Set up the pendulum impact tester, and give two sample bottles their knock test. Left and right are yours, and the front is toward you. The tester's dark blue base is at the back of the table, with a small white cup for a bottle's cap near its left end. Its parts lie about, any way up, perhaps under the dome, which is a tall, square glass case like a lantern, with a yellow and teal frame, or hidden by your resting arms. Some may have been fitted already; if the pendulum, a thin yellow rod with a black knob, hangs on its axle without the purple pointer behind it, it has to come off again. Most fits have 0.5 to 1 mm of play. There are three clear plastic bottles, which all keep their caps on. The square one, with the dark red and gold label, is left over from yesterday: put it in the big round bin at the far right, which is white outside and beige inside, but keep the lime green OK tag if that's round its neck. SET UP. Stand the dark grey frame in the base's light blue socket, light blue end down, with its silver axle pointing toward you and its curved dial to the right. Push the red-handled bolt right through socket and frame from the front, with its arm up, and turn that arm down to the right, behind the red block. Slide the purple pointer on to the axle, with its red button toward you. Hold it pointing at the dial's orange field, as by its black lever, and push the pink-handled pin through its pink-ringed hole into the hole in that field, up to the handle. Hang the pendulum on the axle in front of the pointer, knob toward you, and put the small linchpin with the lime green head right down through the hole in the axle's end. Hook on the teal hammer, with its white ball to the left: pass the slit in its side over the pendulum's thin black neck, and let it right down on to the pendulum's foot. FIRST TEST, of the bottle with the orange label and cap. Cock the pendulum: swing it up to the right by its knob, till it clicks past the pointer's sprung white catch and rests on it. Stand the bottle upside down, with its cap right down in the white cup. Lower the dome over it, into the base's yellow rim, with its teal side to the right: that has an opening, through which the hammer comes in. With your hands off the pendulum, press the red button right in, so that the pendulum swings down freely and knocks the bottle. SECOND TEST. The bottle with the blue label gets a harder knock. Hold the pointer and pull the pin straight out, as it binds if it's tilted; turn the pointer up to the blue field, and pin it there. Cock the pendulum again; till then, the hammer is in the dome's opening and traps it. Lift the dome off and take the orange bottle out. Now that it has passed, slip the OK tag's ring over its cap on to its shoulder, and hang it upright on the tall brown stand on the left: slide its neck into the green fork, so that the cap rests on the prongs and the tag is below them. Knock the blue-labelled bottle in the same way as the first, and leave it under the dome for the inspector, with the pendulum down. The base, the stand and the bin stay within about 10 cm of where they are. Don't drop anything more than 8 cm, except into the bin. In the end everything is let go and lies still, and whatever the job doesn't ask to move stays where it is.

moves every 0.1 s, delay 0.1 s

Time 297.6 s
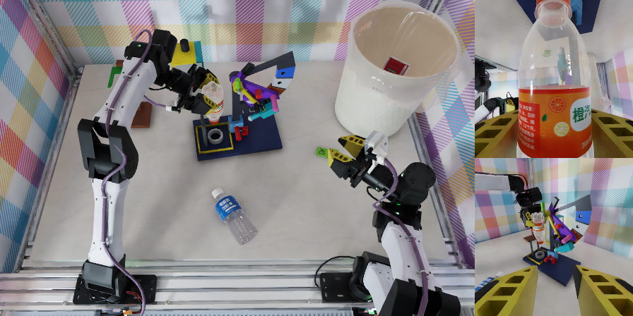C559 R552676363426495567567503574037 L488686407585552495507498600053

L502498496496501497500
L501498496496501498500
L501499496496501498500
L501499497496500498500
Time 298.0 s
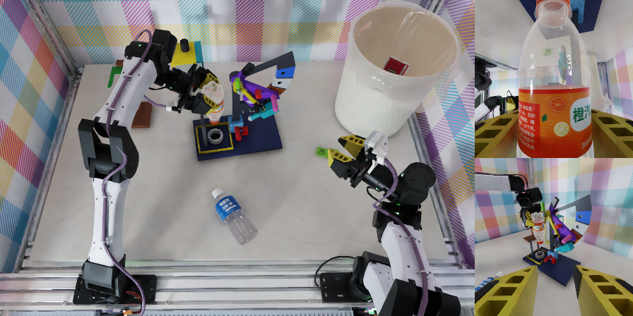C559 R552676363426495567567503574037 L488685406586551494507500600053

L501500497
L500500498
hold
L500502499
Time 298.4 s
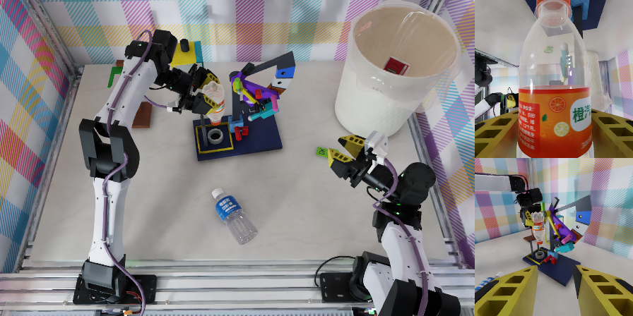C559 R552676363426495567567503574037 L488685406587550493507501600053

L500502499
L500502499
L499502499
L500501500
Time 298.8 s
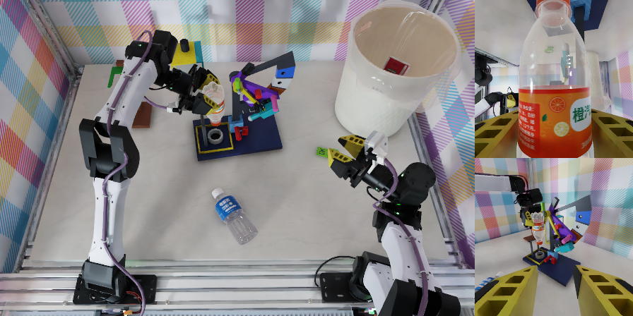C559 R552676363426495567567502574037 L488685405586550492507503600053

hold
L500498501
L500498501
L498507501
L496515501502500499500
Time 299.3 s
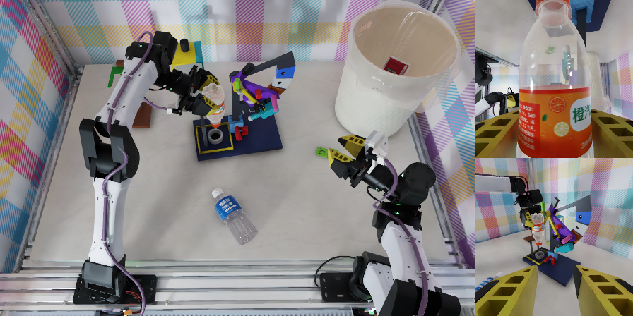C559 R552676363426495567567502574037 L488687405586550492507505600053

L495520501503500498500
L495511503506500496500
L495496507511500495500
L496486509513500495500
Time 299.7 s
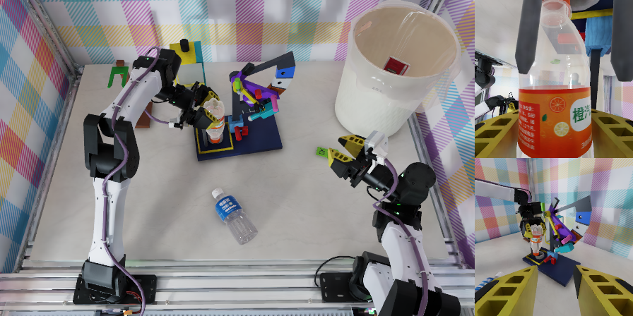C559 R552676363426495567567502574037 L488700403586550487507514599053

L496483509513500496500
L497486508512501497500
L497488507511501498500
L497491506511500499500
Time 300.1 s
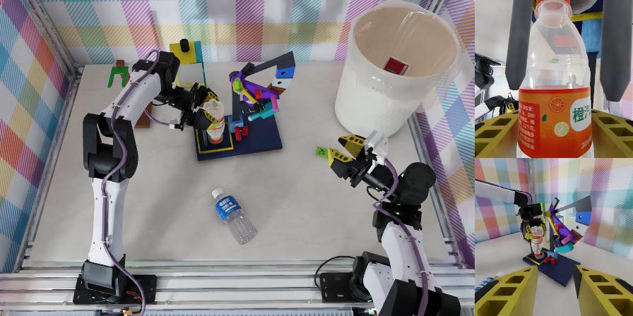C559 R552676363426495567567502574037 L488700404587548489507511599053

L496494505510500499500
L496497505509500500500
L497498506508500500500
L497498506508500501500
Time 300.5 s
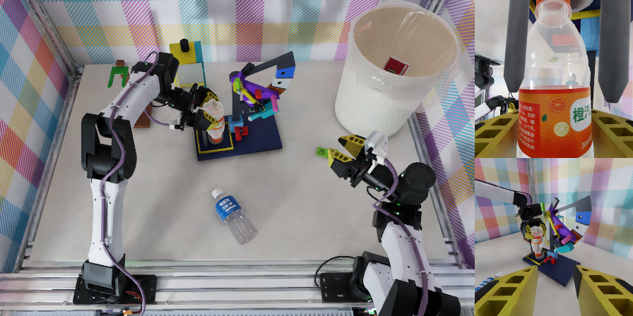C559 R552676363426495567567502574037 L487700404588546489507510599053

L497498505507500501500
L497498505507500502500
L497498505507500502500
L497498505507500503500
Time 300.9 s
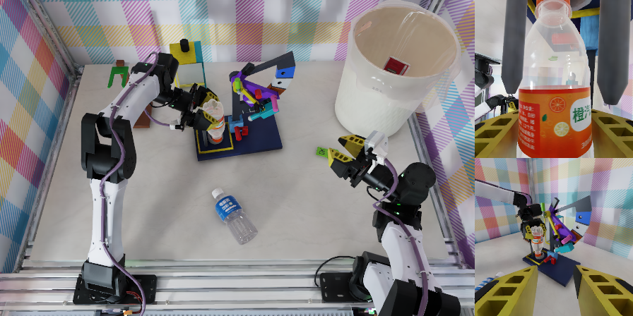C559 R552676363426495567567502574037 L488700404589545489507509599053

L497498505507500503500
L497498504506500503500
L497498503505500502500
L497498502504500502500
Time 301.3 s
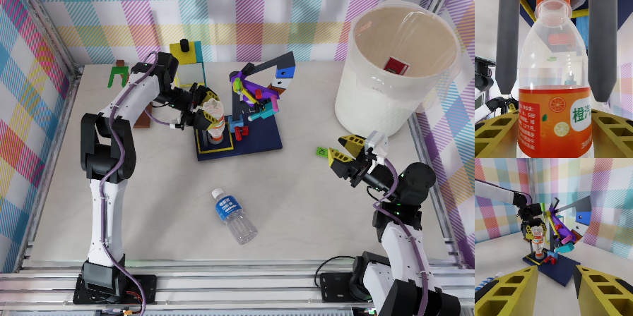C559 R552676363426495567567502574037 L487700405588547491507505600053

L498498501
L498498500
L499498500
L500496499
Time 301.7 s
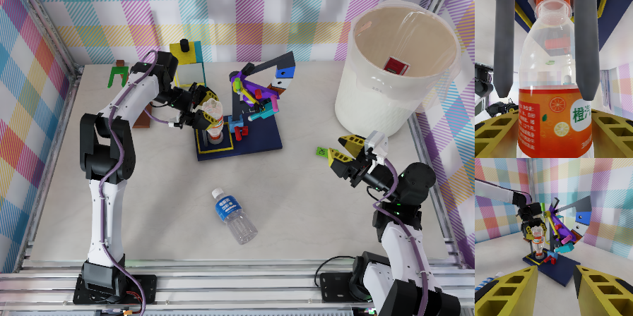C559 R552676363426495567567502574037 L487701405587549493507502600053

L501495499
L501495499
L500497500
L500499500500500499500
L500501500500500500500
L499504500
L499504500
L499503500
hold
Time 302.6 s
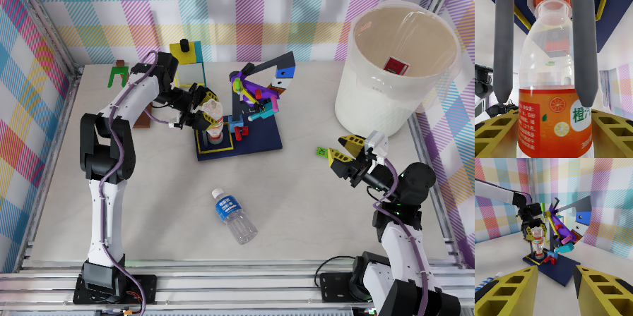C559 R552676363426495567567502574037 L487702405587549493507502600053

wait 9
L500505500
L500508500500500501500
L500510500
L500510501
L500509501
